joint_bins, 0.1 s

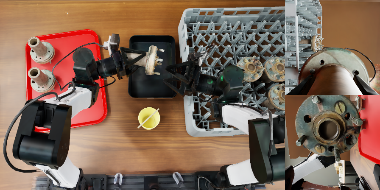R joints 5 96 32 62 -68 88, 325 -60 208, 27 96 -1, -1 -1 -100, 94. L joints -9 106 47 56 63 -87, 386 22 213, 28 -96 -2, 2 -1 100, 46. Camera 42 30 909, 30 -1 -95, -3 -100 0

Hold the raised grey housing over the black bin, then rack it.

128 128 128 128 128 128 255 128 128 128 128 128 128 0
